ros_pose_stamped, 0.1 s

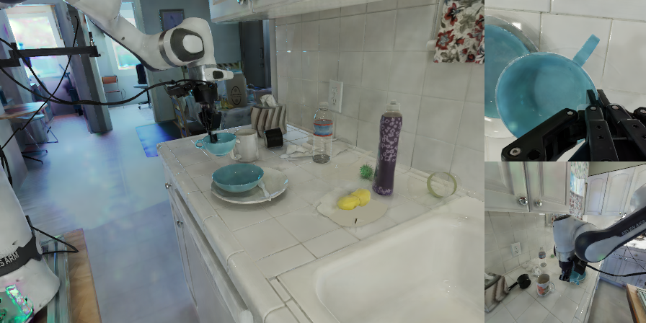R 556 126 123, -3 -17 -98, 2 98 -18, 4. Camera 185 -698 411, 46 80 -39, 85 -52 -8
pose: {position: {x: 0.5564, y: 0.1257, z: 0.1231}, orientation: {x: -0.011, y: -0.996, z: 0.088, w: 0.016}}
gripper: {position: 0.0045}

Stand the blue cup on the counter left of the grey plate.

pose: {position: {x: 0.5558, y: 0.1642, z: 0.1223}, orientation: {x: -0.023, y: -0.995, z: 0.090, w: 0.020}}
gripper: {position: 0.0004}
